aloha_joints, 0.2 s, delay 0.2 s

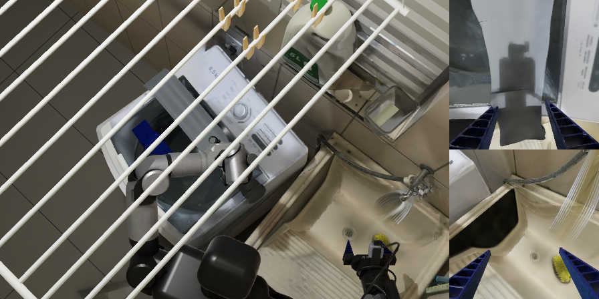R joints 39 -66 -57 -123 -107 57 -113, 339 -409 306, 73 33 -60, 38 -92 -3, 103. L joints 51 167 74 -95 120 67 -31, 402 67 276, 13 0 -99, 85 -51 11, 67. Camera 14 -37 2201, 23 9 -97, 39 -92 0
[0.889, 2.923, 1.290, -1.654, 2.089, 1.173, -0.549, 0.65, 0.675, -1.156, -0.990, -2.144, -1.863, 0.998, -1.976, 1.00]

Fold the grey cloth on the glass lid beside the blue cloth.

[0.878, 2.929, 1.356, -1.637, 2.092, 1.242, -0.592, 0.25, 0.675, -1.156, -0.990, -2.144, -1.863, 0.998, -1.976, 1.00]
